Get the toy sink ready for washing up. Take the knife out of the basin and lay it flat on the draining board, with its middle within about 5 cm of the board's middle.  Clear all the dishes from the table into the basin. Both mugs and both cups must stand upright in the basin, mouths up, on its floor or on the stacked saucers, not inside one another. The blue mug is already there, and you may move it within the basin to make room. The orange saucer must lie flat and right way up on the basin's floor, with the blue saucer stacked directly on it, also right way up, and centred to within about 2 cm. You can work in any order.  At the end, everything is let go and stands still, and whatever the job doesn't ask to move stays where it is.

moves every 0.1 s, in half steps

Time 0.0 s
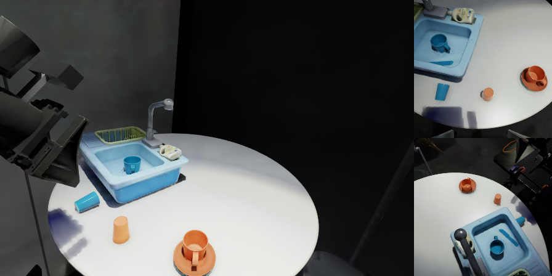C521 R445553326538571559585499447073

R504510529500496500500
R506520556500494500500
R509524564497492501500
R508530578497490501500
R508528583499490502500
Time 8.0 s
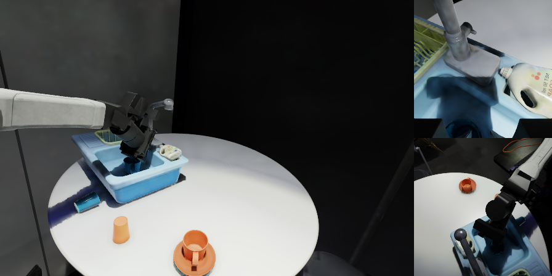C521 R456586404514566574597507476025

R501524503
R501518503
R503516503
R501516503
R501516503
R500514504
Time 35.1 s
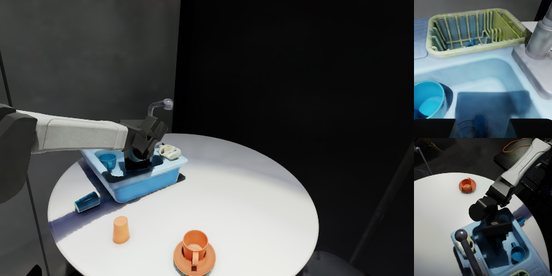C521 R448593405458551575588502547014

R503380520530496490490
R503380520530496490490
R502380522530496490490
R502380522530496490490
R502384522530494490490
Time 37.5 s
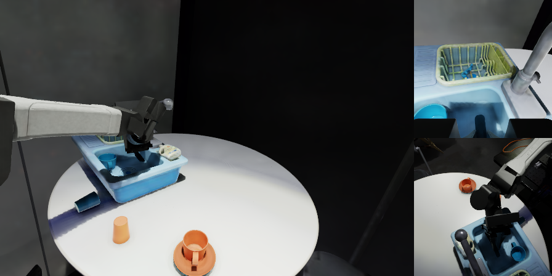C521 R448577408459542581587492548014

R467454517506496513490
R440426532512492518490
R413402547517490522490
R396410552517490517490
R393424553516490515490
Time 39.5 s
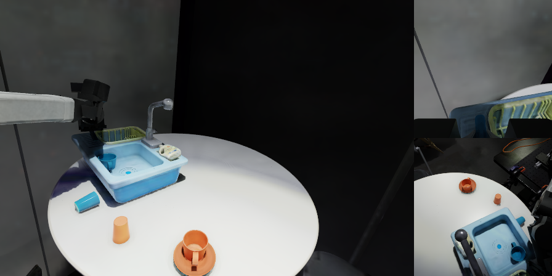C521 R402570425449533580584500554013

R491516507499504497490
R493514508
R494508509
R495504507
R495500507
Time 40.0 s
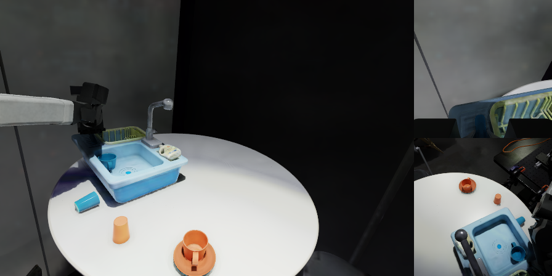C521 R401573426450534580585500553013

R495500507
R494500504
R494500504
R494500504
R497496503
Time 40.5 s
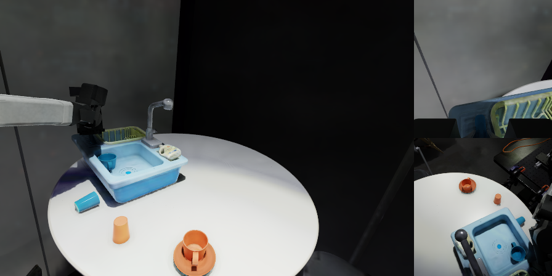C521 R400574426451534580585500552013

R499494504
R502494501
R504496501
R502496501
R502496501
R502496501
R502496501
R502496501
R502496501
R502496501
R502496501
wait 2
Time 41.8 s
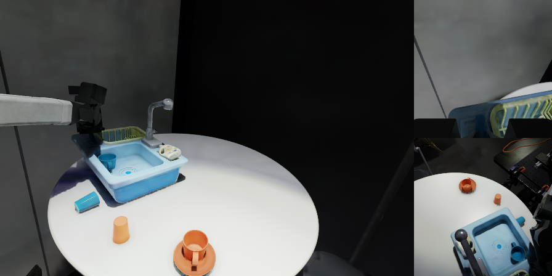C521 R400572427451533581585499552013

hold
R499504497
R499504497
R499504497
R501504498
R501506498
R499510497
R499516497496498500490
R499522497
R499526497
R498522499496500500490
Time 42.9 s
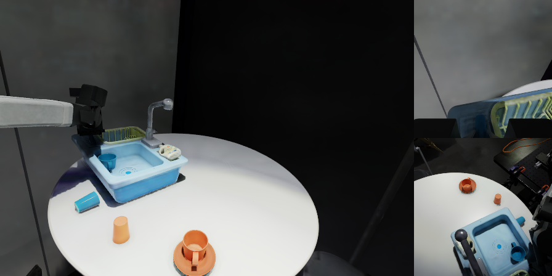C521 R400575427451534580585500552013

R498512499
R499510497
R501510498
R501510498
R501510498498500499515
R501510498498500499515
R501510498498500499514
R501508498
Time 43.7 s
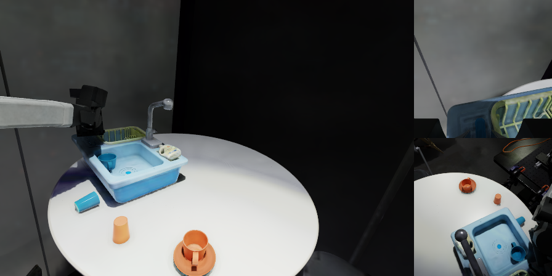C521 R400575426451535580585500552028

R501508498
R501506498
R501504498
R501494498
R500482500503500499500
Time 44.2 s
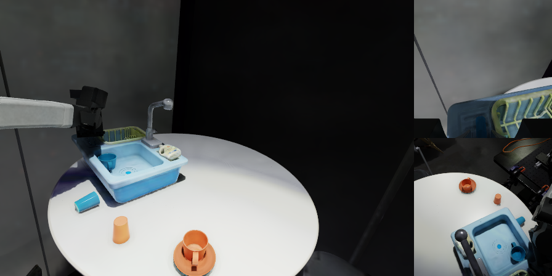C521 R400576426451535580585501552028

R499458497507500498500
R499432497512500498500
R505410493514500497500
R511384489519502497500
R532376474515506495500
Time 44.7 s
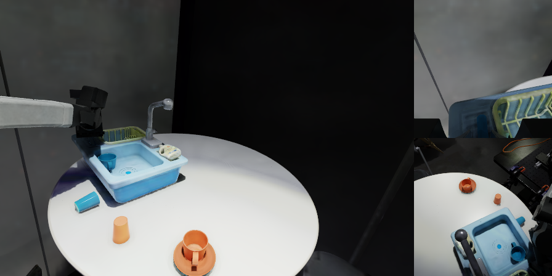C521 R400575425451536579585501552028

R550370460510510495500
R568380454507514494500
R581400448502518494500
R584424440498518495500
R577442436493518495500
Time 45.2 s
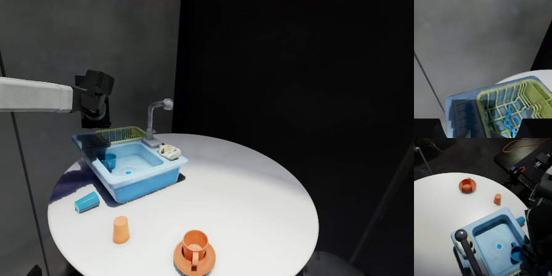C521 R413565417459539582590502544028

R551448453498512495500
R549446453498512495500
R553442448498514493500
R562440436497516492500
R549434451503512493500
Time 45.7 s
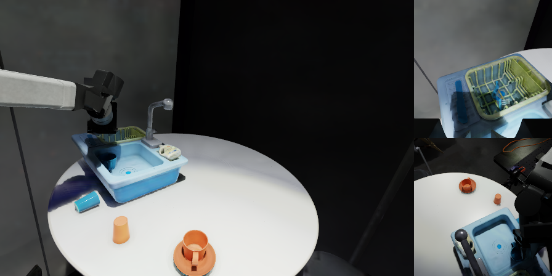C521 R422566408465547581593505537028

R558436450503514493500
R560444446503514493500
R563452437498516493500
R549450451501512492500
R551448451501512492500
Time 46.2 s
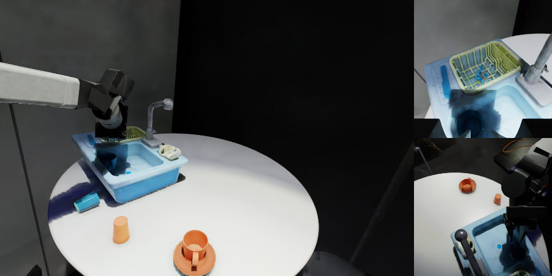C521 R436566398475552581596505526028

R553452448501514492500
R560456435499516491500
R548454448501512492500
R555454448502514490500
R555456447502514490500
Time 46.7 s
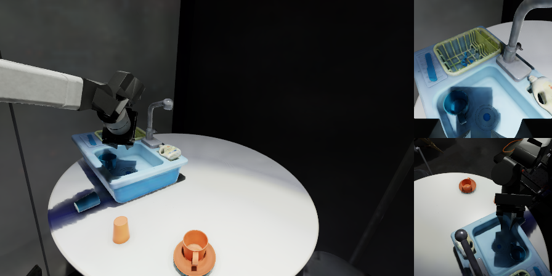C521 R446567389483557580598505517028

R559464437498516488500
R547458452502512490500
R551460451503512488500
R551462447501514487500
R559468437498516488500
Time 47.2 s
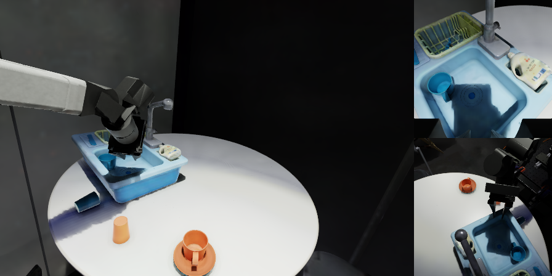C521 R455570380490562578599505509028

R547462452502512490500
R551464451503514488500
R552468450501514487500
R560472440499516487500
R547464456503512488500
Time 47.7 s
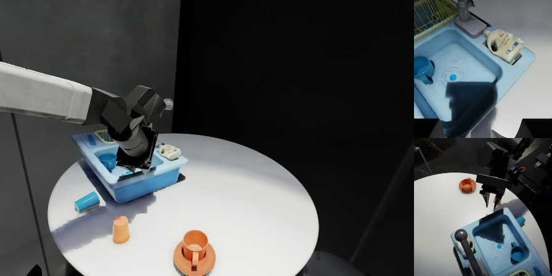C521 R466574368500568574600503498028

R551466451501514487500
R552470450501514487500
R559474442499516487500
R545470456501512487500
R551472453501514486500
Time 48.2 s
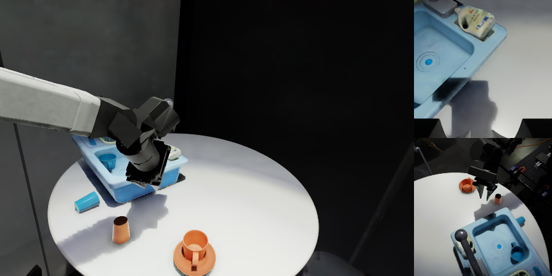C521 R476578359507571570599501489028

R552474454501514486500
R560480446500516485500
R553470463504512484500
R558474461503514482500
R560480461503516482500
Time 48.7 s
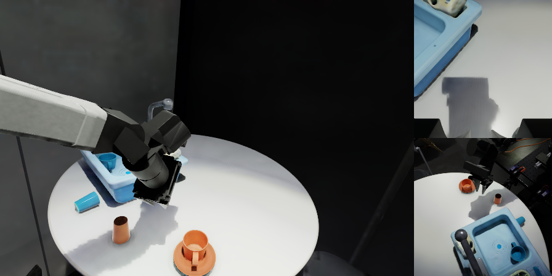C521 R484584348515575564598499479028

R564484458503516482500
R555478470505514483500
R555476474505512483500
R548478482504510484500
R543482485504508484500
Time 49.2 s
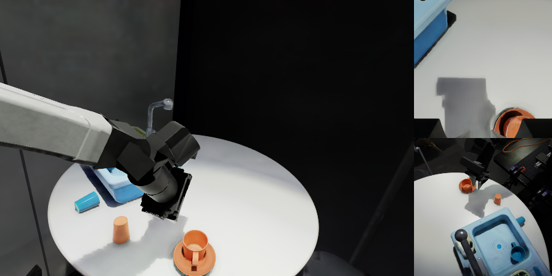C521 R492586341523576560595495470028

R540486486503508486500
R536490484503508488500
R532488489503506488500
R529490492504506491500
R528492494504504491500
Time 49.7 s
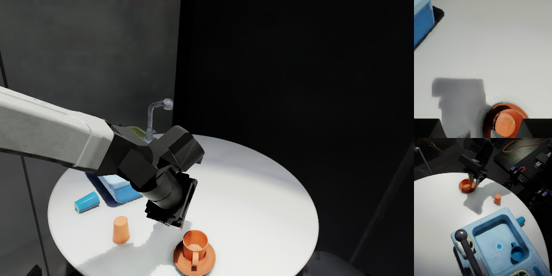C521 R495587338527576559594492467028

R528494494503504493500
R527498491501504492500
R524496494501504492500
R520490499503502493500
R516486502504502491500
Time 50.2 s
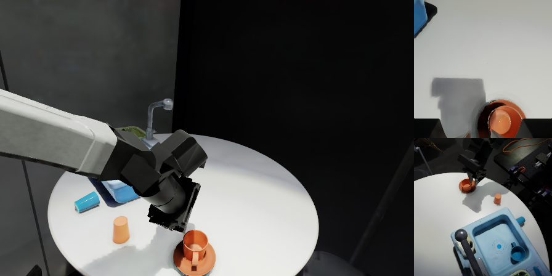C521 R497588336529577557593491465028

R516486502506502491500
R516486502505502493500
R516484504505500493500
R516482504505500493500
R511484504505500493500
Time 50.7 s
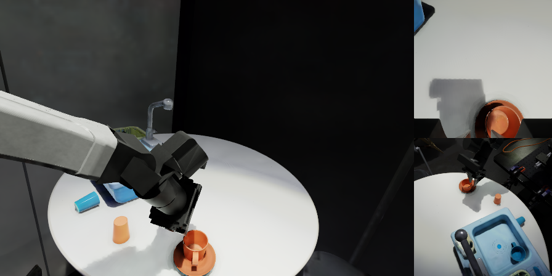C521 R499588335530576558593490464028

R509486506
R505488504
R501490503
R499492502
R499492502
R499492502
R499492502
R499492502
R499492502
R499492502
R500494500
R500494500
R500492500
R499494502
R500494500
R499494502
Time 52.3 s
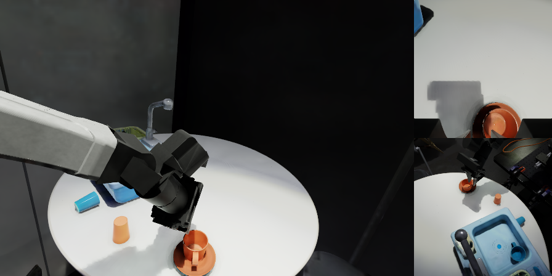C521 R500588336532575559593489464028

R500494500
hold
hold
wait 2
R501506503497500501500
R507512505497500503500
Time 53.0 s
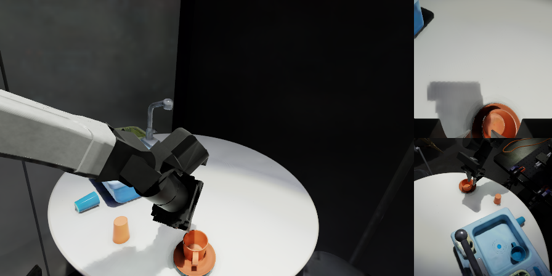C521 R500586336532574559593489464028

R510526506495500507500
R513544505494500509500
R507562503490500513500
R497580497487500516500
R494582493487500516500
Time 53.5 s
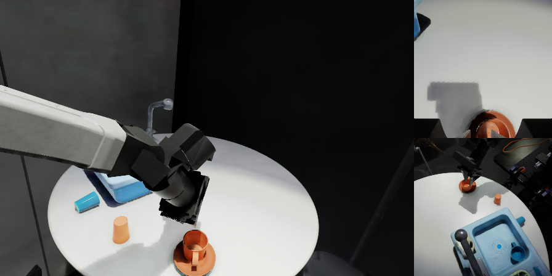C521 R503585339533573559592488464028

R492574493490500515500
R496566494490502513500
R498560495491502512500
R498560495491502512500
R496562494491502512500
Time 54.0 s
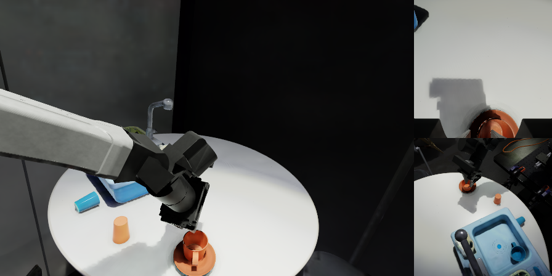C521 R503589338531576558593490464028

R494560493491502512500
R494556493491502512500
R494552493491502512500
R496548494494502510500
R494548493494502510500
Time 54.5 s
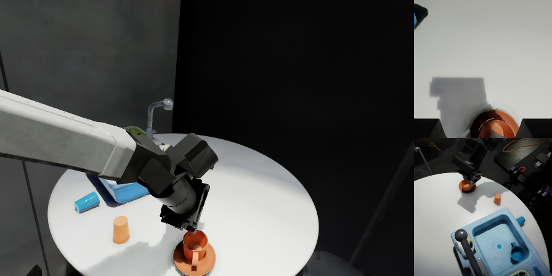C521 R503590338530576557593490464028

R494550493494502510500
R494546493494500509500
R496530494495500507500
R497512497
hold
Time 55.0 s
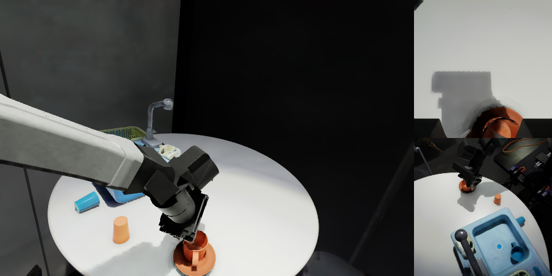C521 R502597338526580555593493465028

R503496499
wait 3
R499496502
R499496502
R499496502
R499496502
R499496502
R499496502
R499496502
R499496502
R499496502
hold
hold
R501498503501500498472
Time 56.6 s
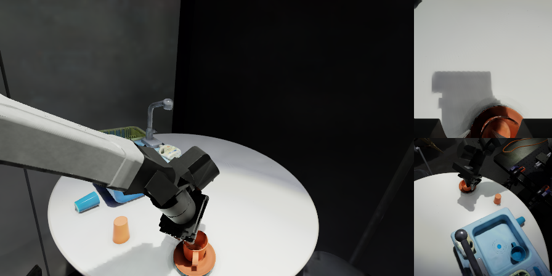C521 R502597337526580555593494464028

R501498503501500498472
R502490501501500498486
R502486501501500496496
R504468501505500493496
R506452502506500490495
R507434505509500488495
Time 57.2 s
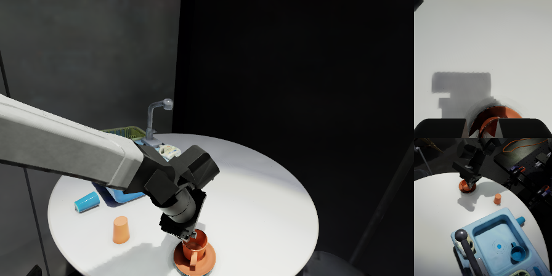C521 R502596337527579555593493464005

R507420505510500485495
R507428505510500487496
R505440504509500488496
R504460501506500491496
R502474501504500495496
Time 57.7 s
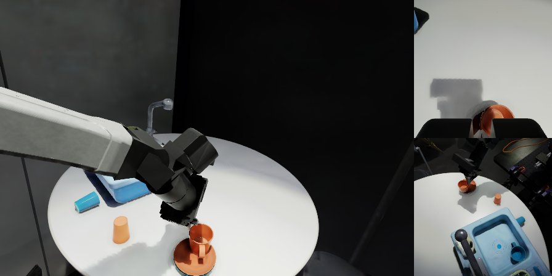C521 R503587338531575558593490464000

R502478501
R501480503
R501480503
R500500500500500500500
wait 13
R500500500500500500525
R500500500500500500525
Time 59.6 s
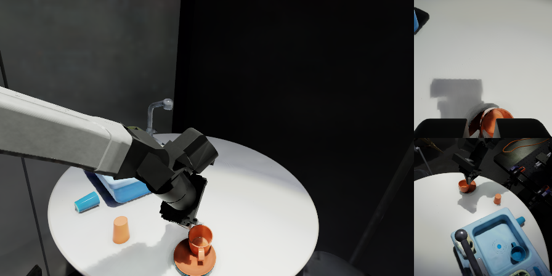C521 R503587338531575558593490464014

R503504503502502501521
R506506507504504501500
R510516513508506501500
R514522518510508502500
R514524518510508502500
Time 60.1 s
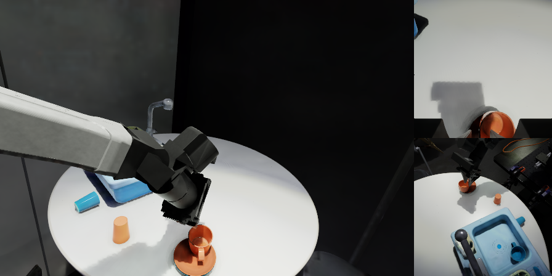C521 R504586340532573560592490462025

R510538513504506506500
R505548509502504507500
R504556506499504508500
R505558504499504508500
R503556503498504510500
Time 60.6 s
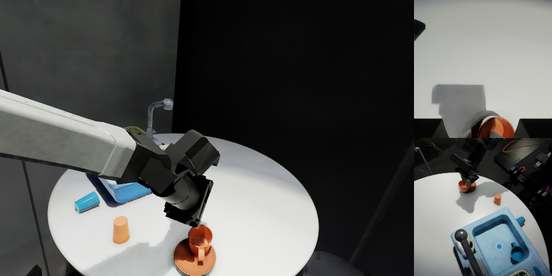C521 R505588341533572561591492460025

R501556503496502509500
R502554501496502509500
R502544501497502507500
R504536501
R504530501
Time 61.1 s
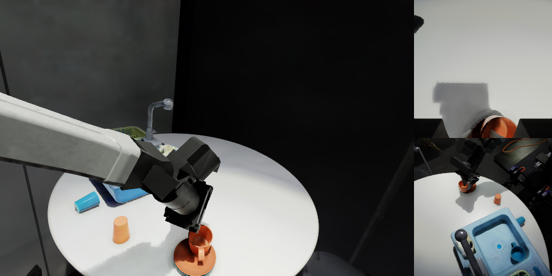C521 R505591341531573560591494460025

R504530501
R504530501
R504528501
R503518499
R504504500
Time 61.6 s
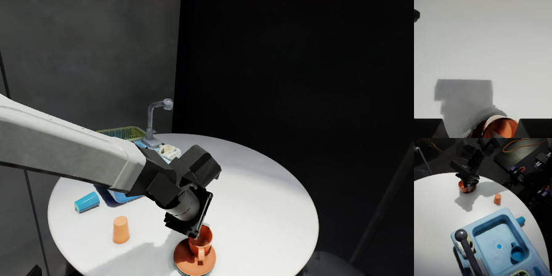C521 R505596341529575559591496460025

R504494501
R504494501
R503496499
hold
hold
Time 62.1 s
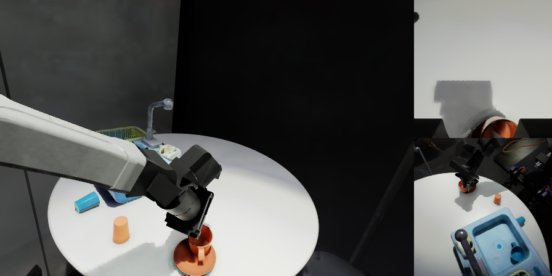C521 R505596341530575559591495459025

hold
hold
hold
R498498499500500500475
R498498499500500500475
R497498501500500500488
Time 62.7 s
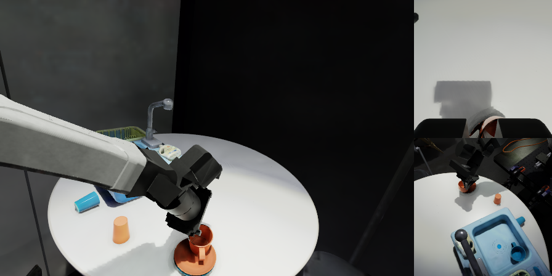C521 R506595341531574560591495459004

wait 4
R498494499501500498496
R498488499
R500470500502500494496
R500452500506500491496
R502436501507500488496
R502424501508500486496
R500434500507498488496
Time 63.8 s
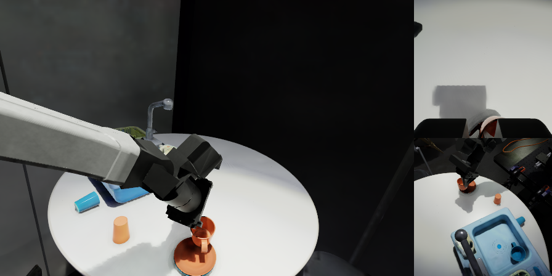C521 R506590342533572562591493459004

R500452500504500491496
R498474499
R496486499
R500486496
R500488496
R500488496
R499486497
R499488497
R500488496
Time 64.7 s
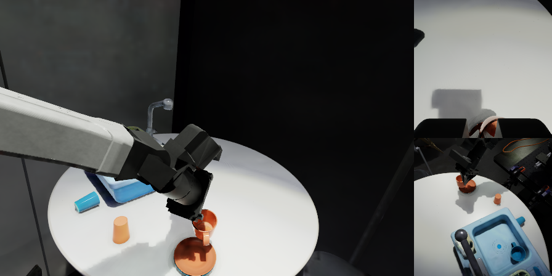C521 R507584342536569563591491459004

R500494496
R497500497
R496506499
R497508497
R497508497
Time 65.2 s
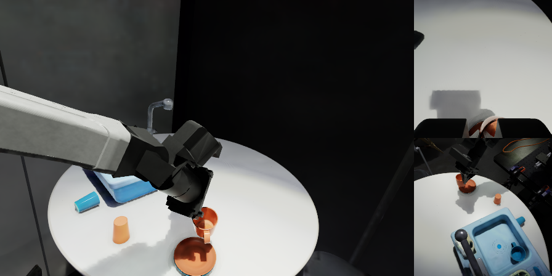C521 R507583341537569563590490458004

R498508499
R498506499
hold
hold
R485490522502506501496
R467478545502512501496
